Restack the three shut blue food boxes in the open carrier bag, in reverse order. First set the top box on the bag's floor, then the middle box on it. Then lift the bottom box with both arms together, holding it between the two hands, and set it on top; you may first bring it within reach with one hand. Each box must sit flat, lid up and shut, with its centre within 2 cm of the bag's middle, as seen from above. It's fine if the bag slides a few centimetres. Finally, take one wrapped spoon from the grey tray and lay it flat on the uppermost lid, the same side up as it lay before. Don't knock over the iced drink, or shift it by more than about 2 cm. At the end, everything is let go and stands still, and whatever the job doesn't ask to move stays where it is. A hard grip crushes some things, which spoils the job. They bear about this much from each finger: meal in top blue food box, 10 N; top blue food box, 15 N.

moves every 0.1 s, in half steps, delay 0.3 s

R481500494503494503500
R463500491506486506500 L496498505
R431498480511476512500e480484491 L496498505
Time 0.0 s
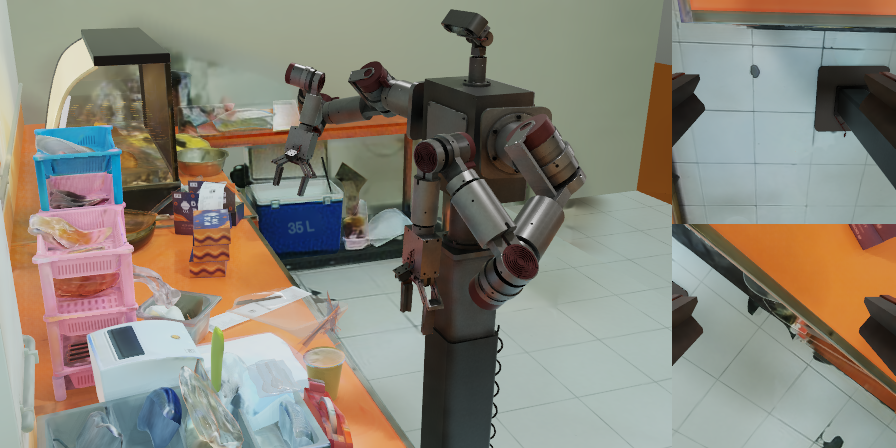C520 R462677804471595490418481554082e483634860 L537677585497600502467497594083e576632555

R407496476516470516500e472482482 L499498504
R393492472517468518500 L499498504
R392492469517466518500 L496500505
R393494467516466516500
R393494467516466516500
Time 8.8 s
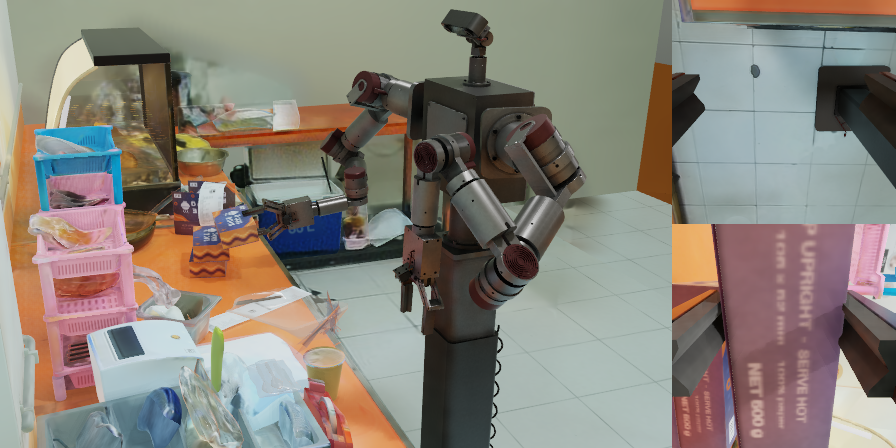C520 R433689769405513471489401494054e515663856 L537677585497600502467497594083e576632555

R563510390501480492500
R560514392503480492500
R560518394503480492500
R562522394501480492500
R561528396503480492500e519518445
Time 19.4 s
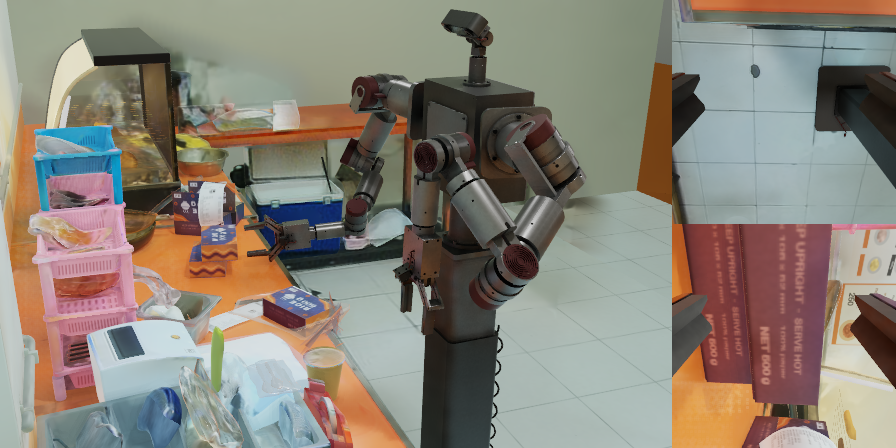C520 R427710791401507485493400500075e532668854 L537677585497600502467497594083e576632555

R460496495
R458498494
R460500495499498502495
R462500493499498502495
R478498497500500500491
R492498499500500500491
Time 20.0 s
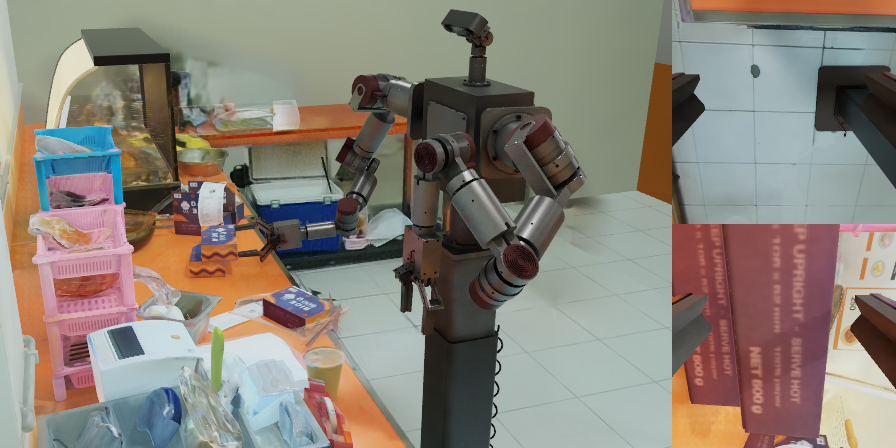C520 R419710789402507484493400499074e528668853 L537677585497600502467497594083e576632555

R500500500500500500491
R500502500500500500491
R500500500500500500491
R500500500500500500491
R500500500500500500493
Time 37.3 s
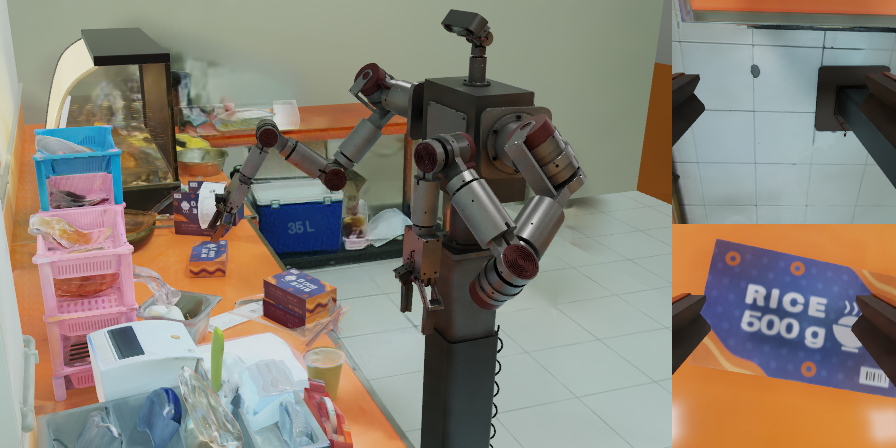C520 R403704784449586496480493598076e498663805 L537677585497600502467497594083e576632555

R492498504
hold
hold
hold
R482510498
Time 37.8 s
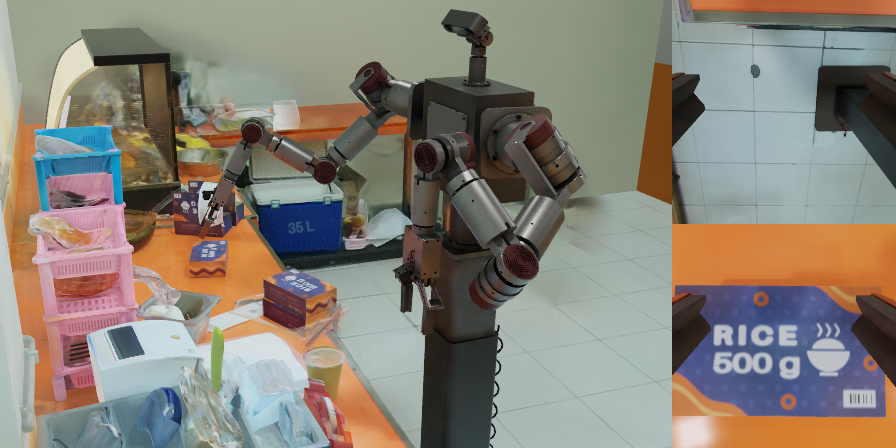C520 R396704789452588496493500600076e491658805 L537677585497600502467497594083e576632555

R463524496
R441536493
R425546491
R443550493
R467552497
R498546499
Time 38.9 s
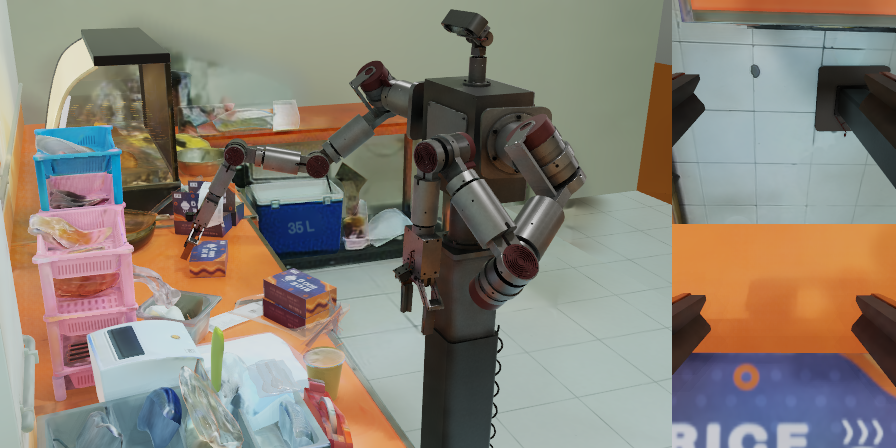C520 R383720788452588496493500600076e488654805 L537677585497600502467497594083e576632555

R583510503501488498500e558542541
R583510505501488498500e558538545
R580508513501490498500
R583508511501490498500
R583508511501488498500
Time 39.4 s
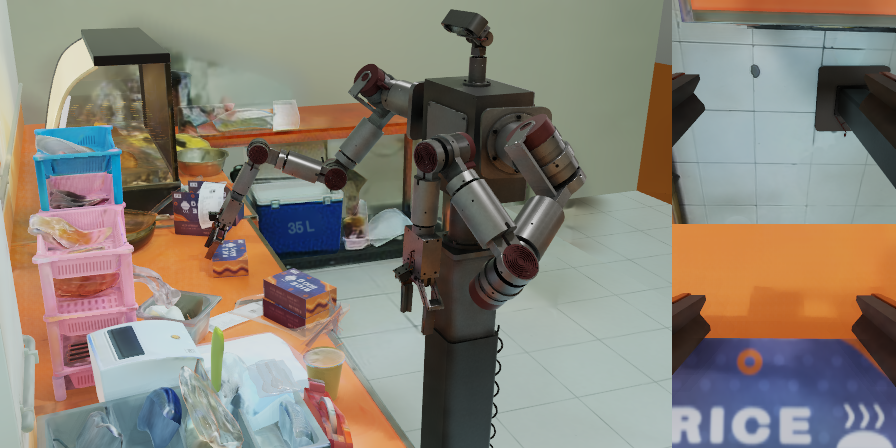C520 R401720787452587491484501599076e501665811 L537677585497600502467497594083e576632555

R580508513501488498500
R578506514501490498500
R577506516501490498500
R567506514500492500500e550508545
R557508513501494498500e545504543
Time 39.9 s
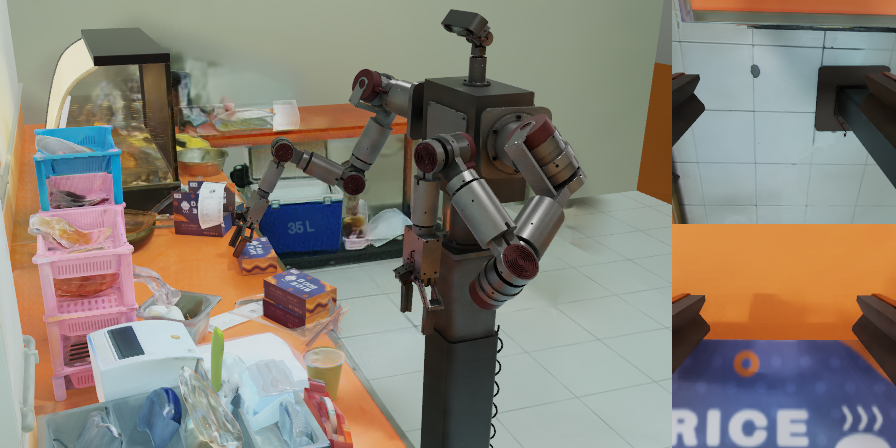C520 R419720790453587487475500597076e515671819 L537677585497600502467497594083e576632555

R542484514
R530460512502498501500
R514458507506488515500
R507470504512480525500
R509478505518472534500
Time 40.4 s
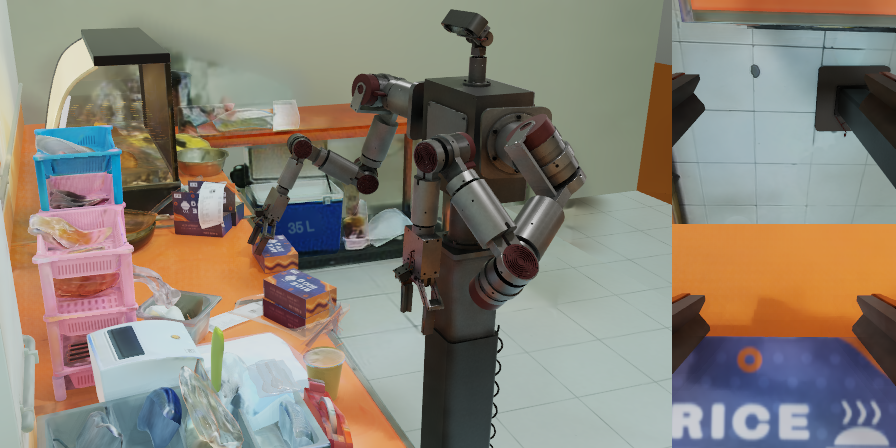C520 R435720792455588484468501595076e526673828 L537677585497600502467497594083e576632555

R508478503522464541500
R511482504522464541500
R513486506519468538500
R514488507520470534500
R516488508522470533500
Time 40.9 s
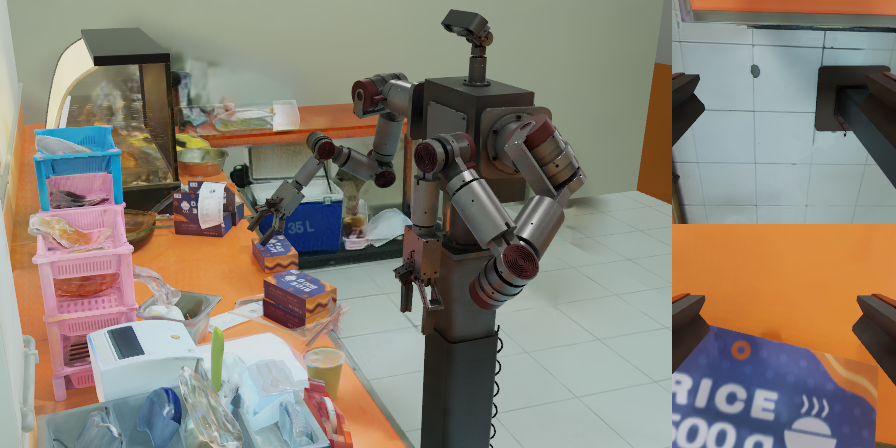C520 R436709793434573482450476583076e542670841 L537677585497600502467497594083e576632555

R528488512528470535500
R539488516532470536500
R561490521540470537500
R575492528548472538500
R581496528548476533500
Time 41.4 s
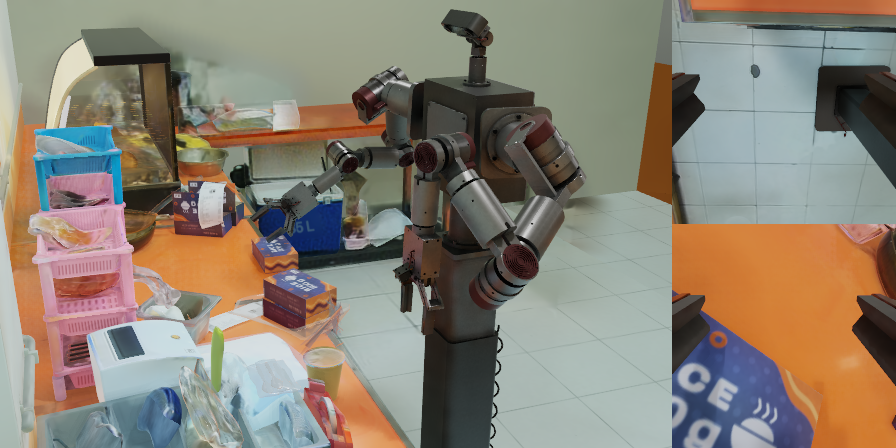C520 R439704794419554475444445562076e559659858 L537677585497600502467497594083e576632555

R578498527547480531500
R570498524543482529500
R566500523537482528500
R552518520525486526500
R541538516516492522500
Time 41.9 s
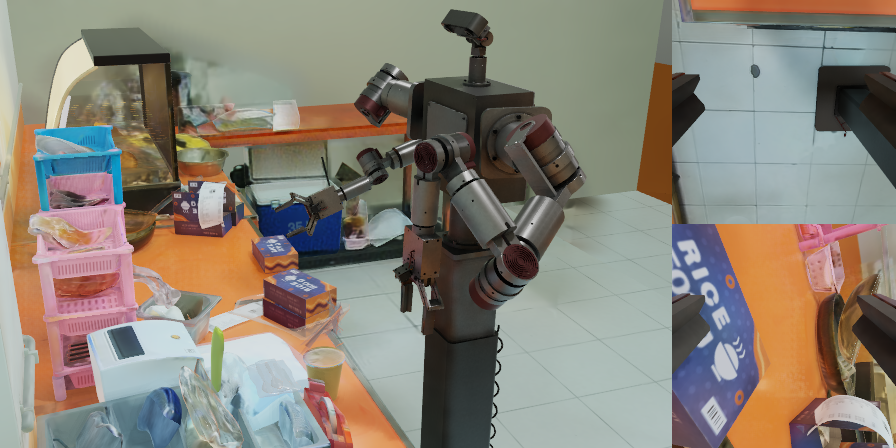C520 R456699799410533471462409514076e586643853 L537677585497600502467497594083e576632555

R523554508504498518500
R509566503497500516500
R503566499492500516500e446566486
R501562498492502516500e437564499
R497550501494502513500
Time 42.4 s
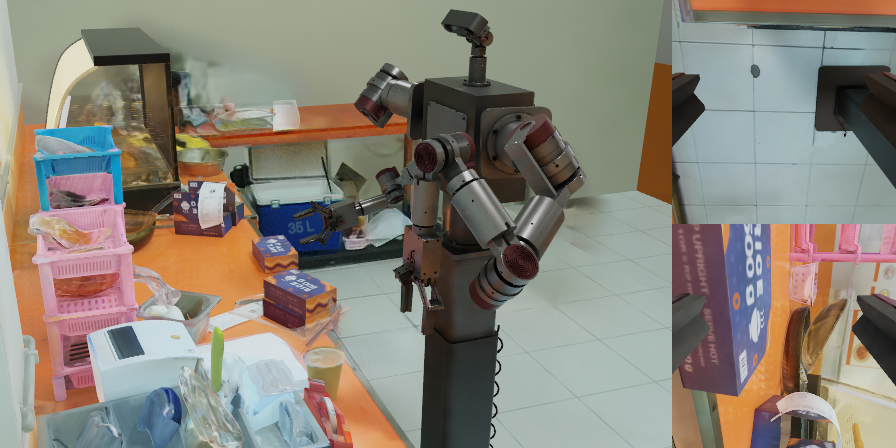C520 R467708804407519467482402493076e594645832 L537677585497600502467497594083e576632555

R496540499494500511500
R496522499496500505500
R494504498
hold
hold
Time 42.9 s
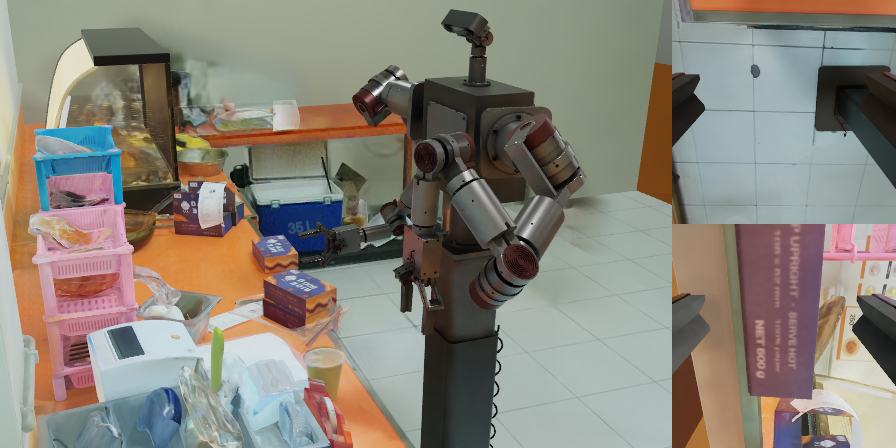C520 R469723804406507468493400498076e581658830 L537677585497600502467497594083e576632555

hold
R486500493
R468500487
R461500484499498502495
R459500484499498502495
R460500486499500502492
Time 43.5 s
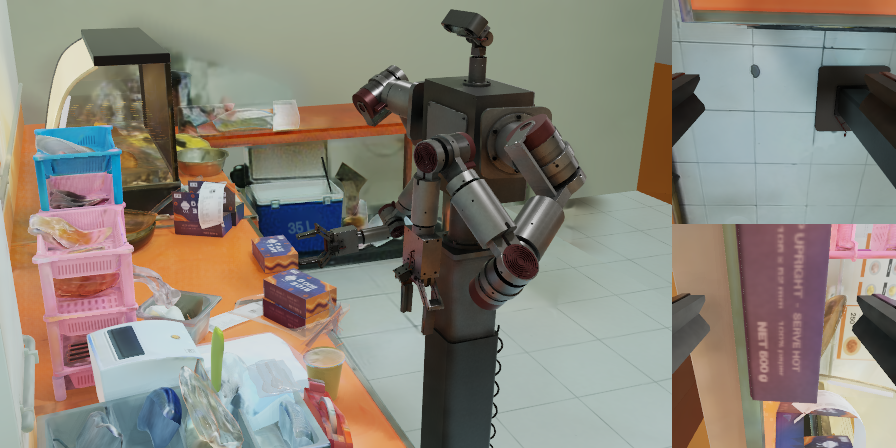C520 R467723804406507468493400498076e580659829 L537677585497600502467497594083e576632555

R467500486500500500495
R480498491500500500491e490504511
R494498498500500500491e495500513
R499500502500500500491
R500500500502500501491
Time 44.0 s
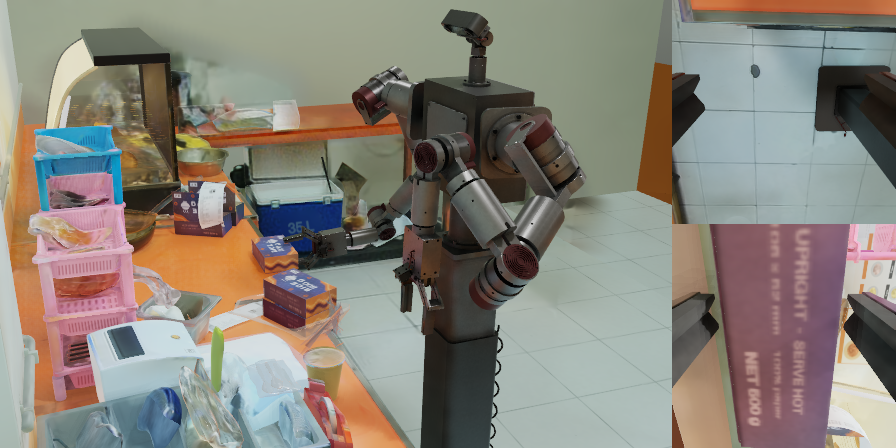C520 R457723800406506468494400499068e575662829 L537677585497600502467497594083e576632555

R500500500500500500491
R500500500500500500492
R500500500500500500495
R500500500500500500495
R500500500500500500495
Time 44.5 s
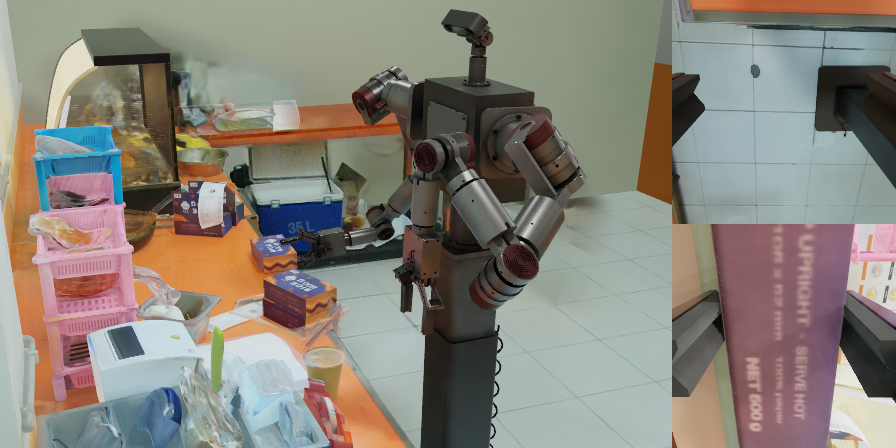C520 R457723799406506467494400498054e574663830 L537677585497600502467497594083e576632555

R500490500500500500506
R500480500
R502474501
R502472501
R500484500
R500496500
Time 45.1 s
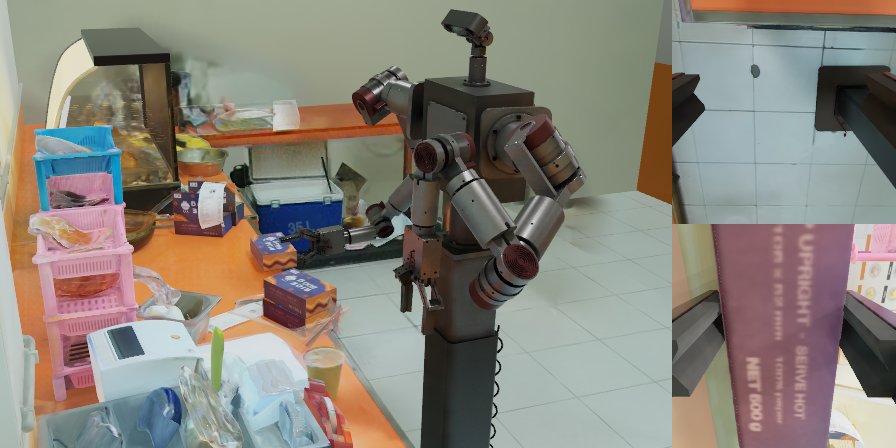C520 R456721800406506467494400498054e576662831 L537677585497600502467497594083e576632555

hold
hold
R508500477
R515500456
R527502421499500502500
R534502393499500504500
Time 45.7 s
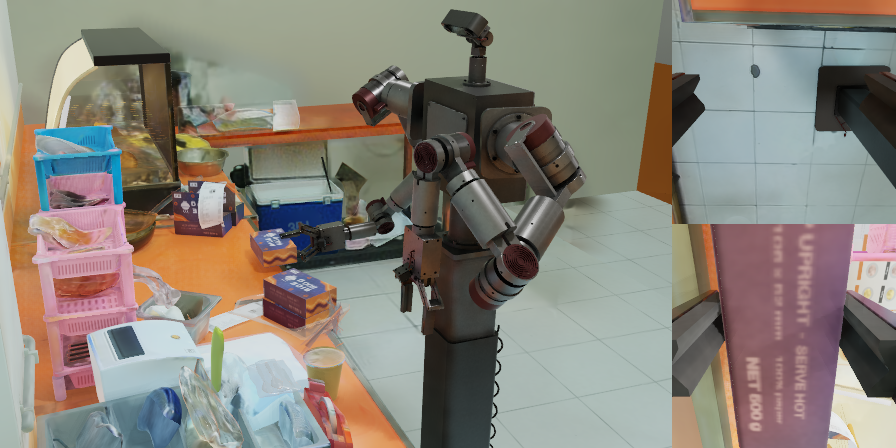C520 R457718799406506468494400498054e578660830 L537677585497600502467497594083e576632555

R540502378495500502500e501506448
R540500376495500502500e495506454
R530506400495500502500
R521512420
R514516448
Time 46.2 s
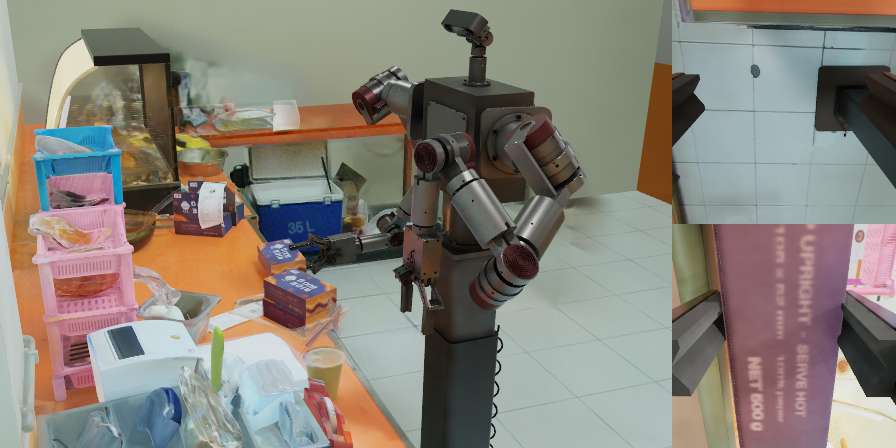C520 R465719776406505467496400497053e580660819 L537677585497600502467497594083e576632555

R506516470e472518497
R500508487497500501519e480514508
R499502497499498502519
R498500499500498500513
hold
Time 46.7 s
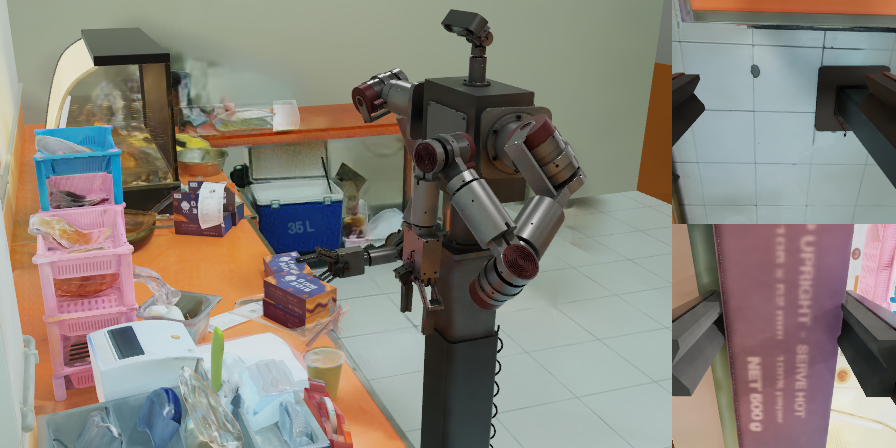C520 R470722761405503468497400500056e576663812 L537677585497600502467497594083e576632555

hold
hold
hold
hold
hold
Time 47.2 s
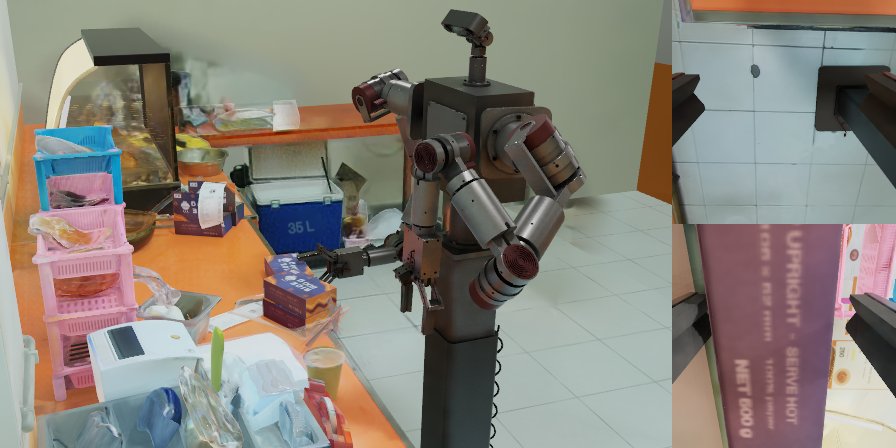C520 R469722761406502467498400500071e575664813 L537677585497600502467497594083e575631555

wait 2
R515500505 L495500520501506503495
R528500510 L489500538500512506495
R542500514 L479502573500524513484e476486509
R549500517 L469504602500534517486e463484515
R546500520 L464504617500538519477
R541500522501496496500e520490541 L462504629500540519484
R519500530499488491490e525484574 L461504632502542520476
R501502540498482487490 L460502634501542522484e437506567
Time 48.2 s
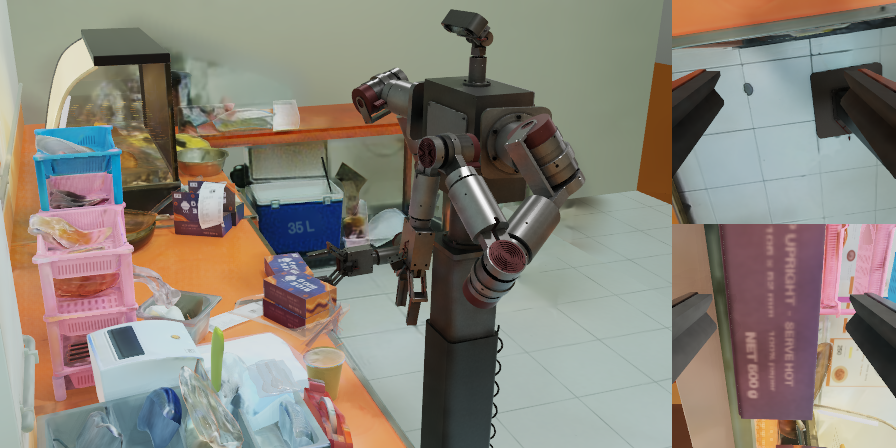C520 R477722763406502467498400500071e578662814 L533678598490599503483495598066e571630557

R492502548501478485482 L463504633501542522477e441506573
R491502550500474483488 L463504633501542522485
R489500551501474484481 L462510637501536522480
R489500551501474485487 L459516638503534522488
R487500550501472485481 L460526636506530521490
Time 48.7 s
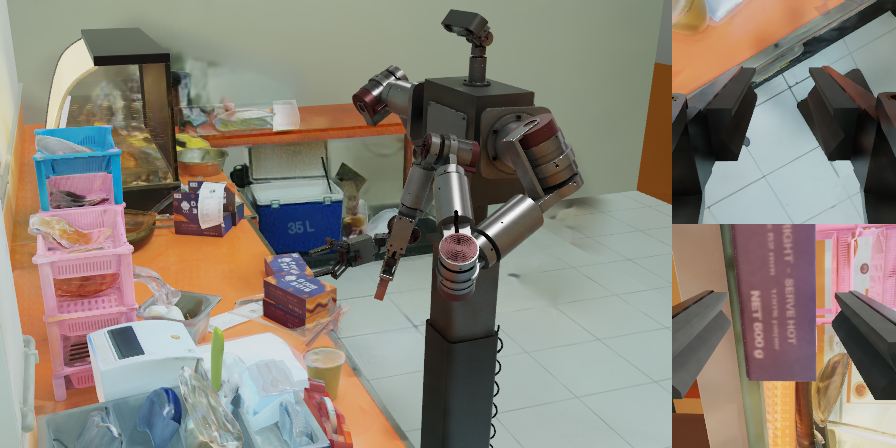C520 R480721771411509456489401502058e583657831 L523680632474596510521495598031e554633574

R486500552501472485488e427464621 L458534634507524522500e501544570
R486498552501472485482 L456544633509518522492e513554566
R485498550500472483488 L456550633512512521495
R482498547501472485485 L456556629514508522500
R479498543501472485491 L455560626514506520500
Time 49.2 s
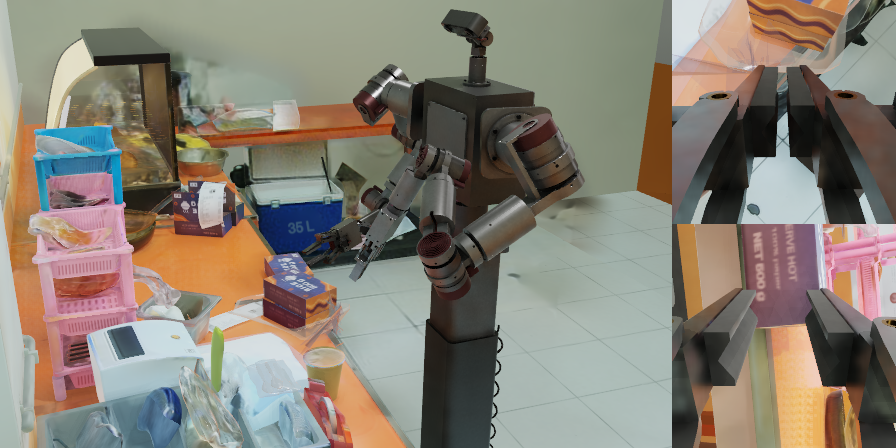C520 R477721784428522434471404500026e570649863 L509686670457587524550500587003e548641594

R470500526501474485488 L457564627514506520500
R461500508500474487493 L456560629514506522500
R459500490499478491500 L457560620514506520500
R457498479500482494500 L456558616512506519500
R458498473498484493500 L452558591508504513500
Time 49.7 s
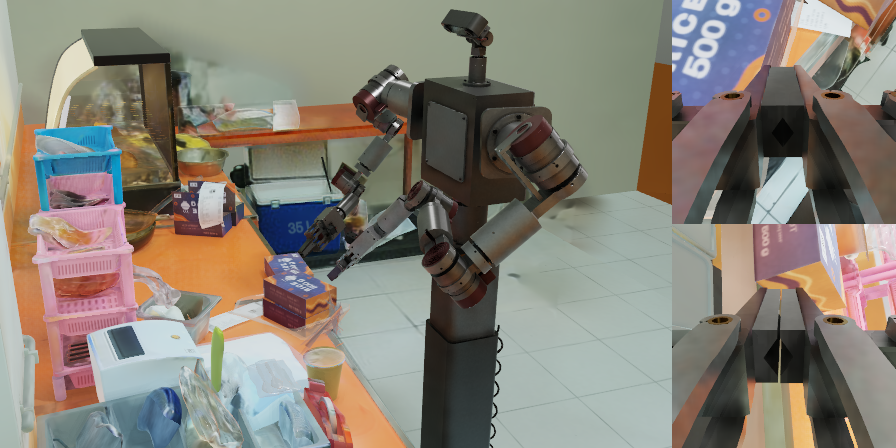C520 R473722793448530420457410494001e549640881 L497699700444575536555501584000e553651607

R458500475498484493500 L448556571506504508500
R458500473498484493500 L445552549
R457498472498484493500 L447548537
R464498477499486496500 L454536529
R469496481499490497500 L464528524
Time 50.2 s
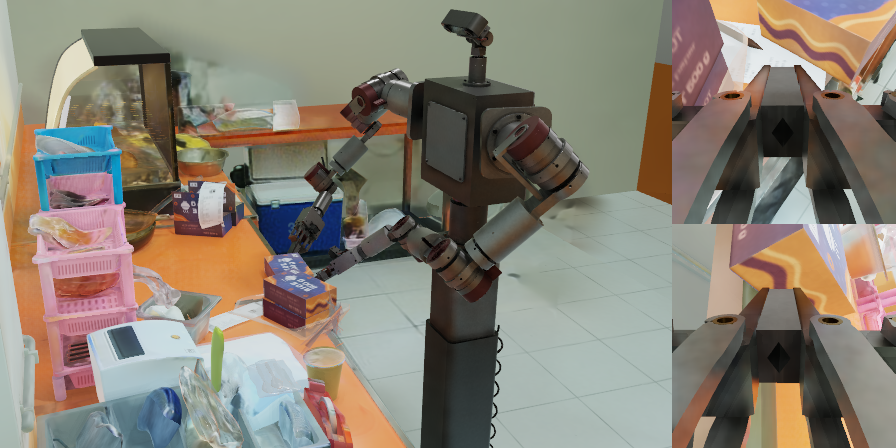C520 R464723789465533412449415488000e530641882 L483715725436563545558501582000e558655623

R483496488 L482514515e493484527
R494496494 L497500509e490488509
L497496501
hold
hold
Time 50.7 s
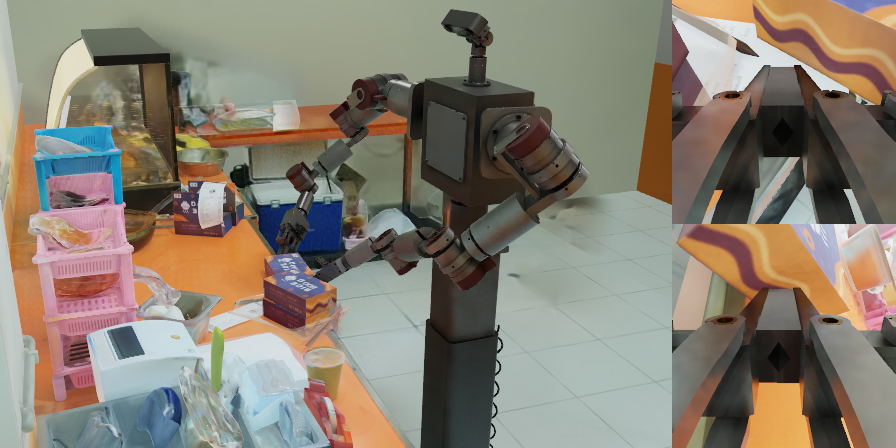C520 R457723784476534409446417484000e519644878 L473725731436562545558500582000e558652635

hold
hold
hold
hold
hold
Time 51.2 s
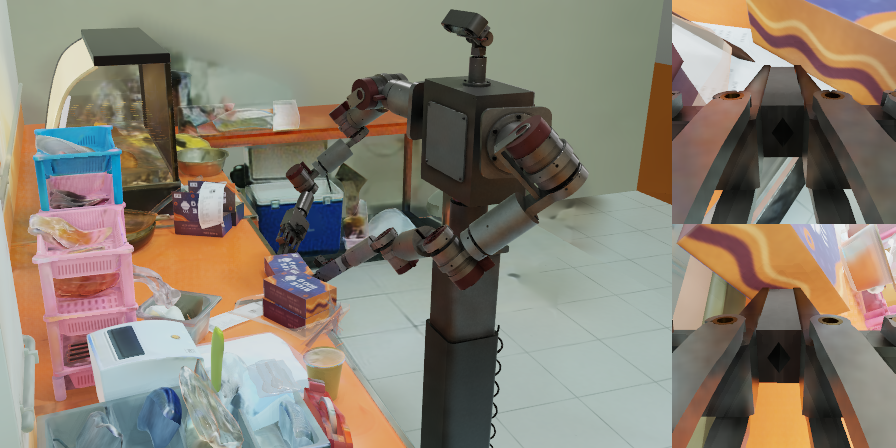C520 R457723784476534409446417484000e519644878 L473724732436562545558501581000e557652636

R498502493 L497500508
R498504487500498500500 L495500515
R500506483 L495496521
R498504482 L495496520
R499502489 L498496512
L500498506e494490506
Le492492504
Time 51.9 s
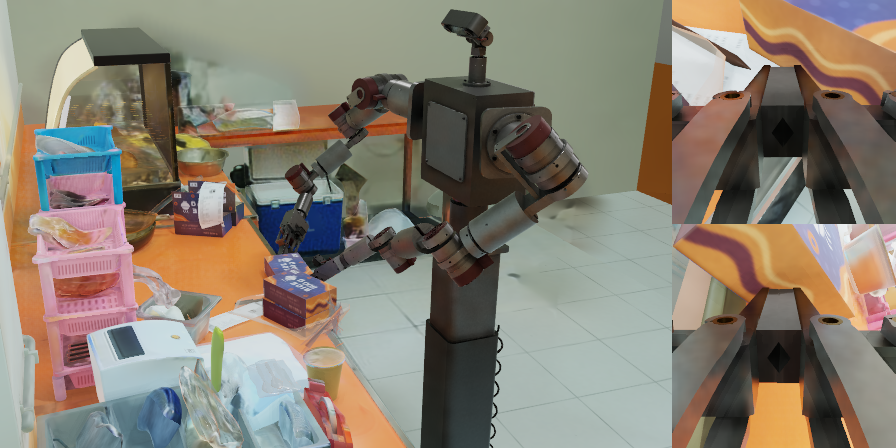C520 R457723782477534409446417483000e519645877 L472724733436562545558501581000e557651638

hold
hold
hold
hold
R501500496 L499500504
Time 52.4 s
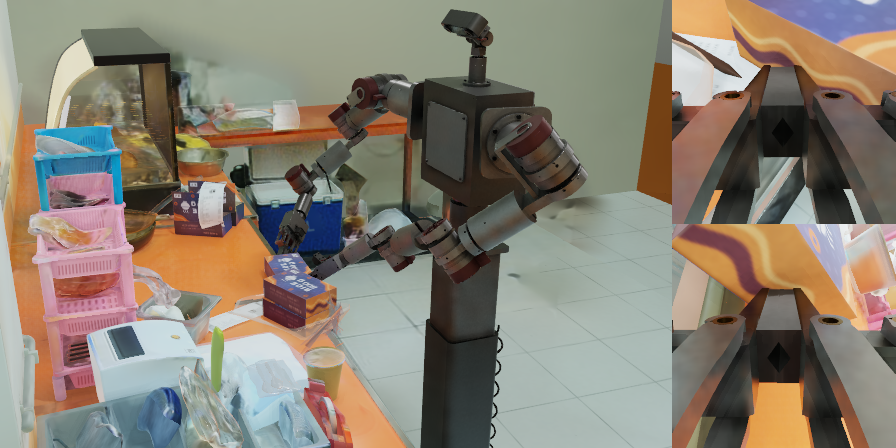C520 R457724781476534409446417483000e518646877 L471724735436562545558501581000e557649640

hold
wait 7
L499500502
hold
R501500498
R501500498
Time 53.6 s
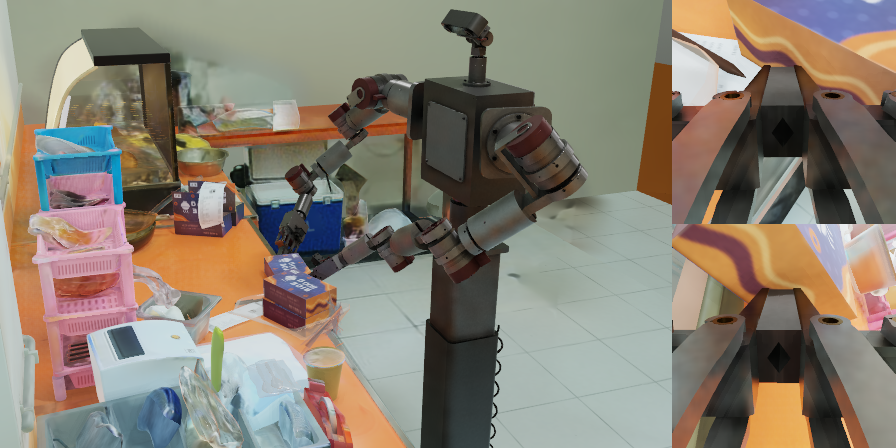C520 R456724781476534409446417483000e518646876 L471724735436562545558501582000e557649641

R501498498 L501498503
R500496500 L501496503e487486502
R502496501 L501496503e485484501
R503496499 L497494501
R501494498 L497494501
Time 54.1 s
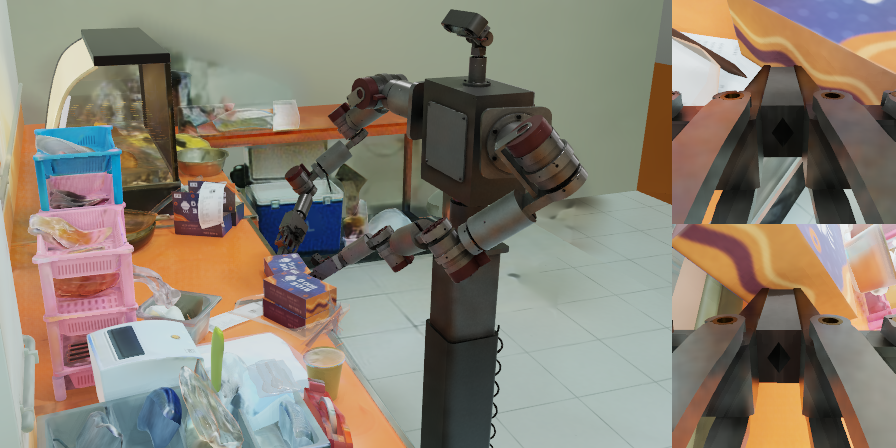C520 R456724780476534409446417483000e518646877 L471724735436562545557501582000e557649641

R501492498 L499492502
R501486498 L499488502
R501482498 L499484502
R501476498 L501476503e477478492
R503470499 L500470500e474474491
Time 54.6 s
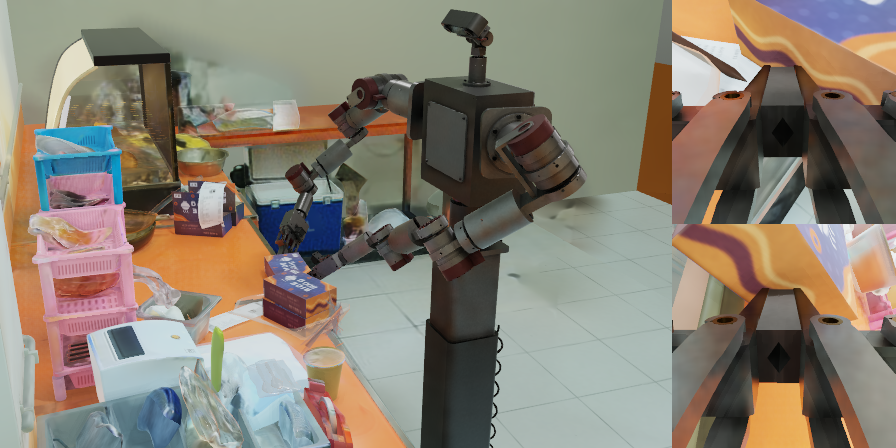C520 R457723781476535409446418483000e519645877 L471723735436562544557501582000e554647640

R502458501 L496456499
R502450501 L497448501
R501448496 L499444497
R503446492 L500444494
R505446487 L501444485
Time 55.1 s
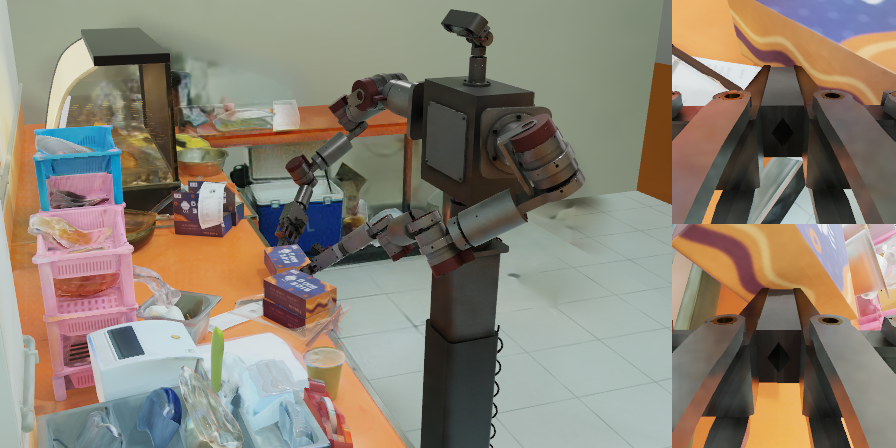C520 R456715781476535409446418483000e518638882 L471715735436563544557501582000e549642637

R506446481 L501444479
R508448471 L502446471
R508450465 L504448463
R509452463 L503452461
R508454465 L502456463e479472461
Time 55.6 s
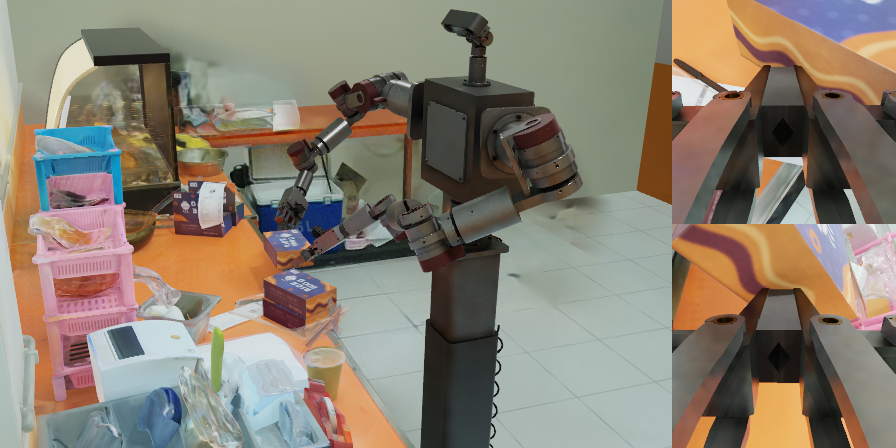C520 R457702777476535409446418483000e517628886 L472702731436563544557501582000e543636630

R503472480 L499474478e488478481
R502490494 L496490492
hold
hold
hold
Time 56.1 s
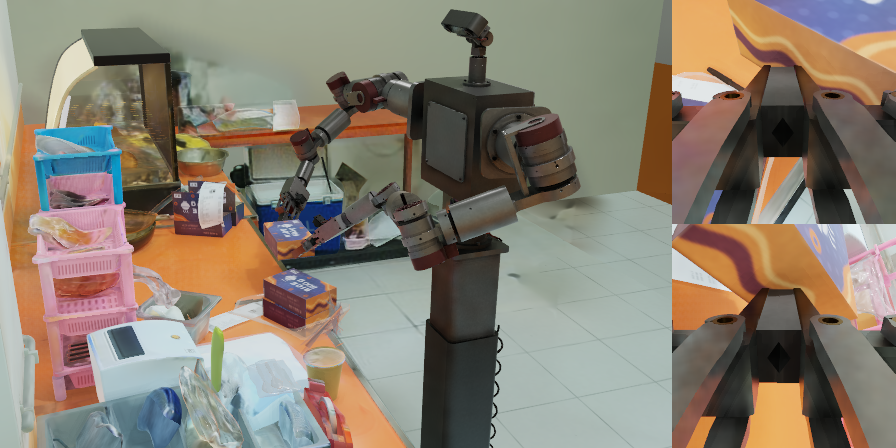C520 R458693770476535409446418483000e514622888 L472692724436562545558501582000e539631621

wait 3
R501498485498496499500 L505498491500496500500
R500498475498492499500 L509498480500492500500
R498496468499492502500 L510500476500492500500
R498496468499492502500 L510500476500494500500
R496494467499492502500 L508500475500494500500
R496494467499492502500 L508500477500494500500
R498494468499492502500 L510500478500494500500
